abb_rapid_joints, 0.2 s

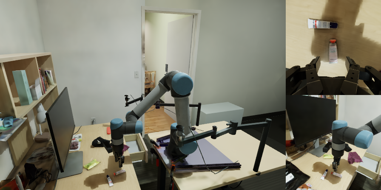R joints -188 -80 125 -135 -90 -24, 464 72 88, 0 0 -100, 28 -96 0, 53. Camera 556 931 813, -27 -91 -30, -96 29 0
MoveAbsJ [-187.6,-80.0,124.8,-134.6,-90.2,-23.7], vmax, fine, tool0;
g_MoveTo 53.1;

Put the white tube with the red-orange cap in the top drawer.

MoveAbsJ [-187.8,-76.2,126.4,-140.2,-90.1,-25.2], vmax, fine, tool0;
g_MoveTo 53.3;
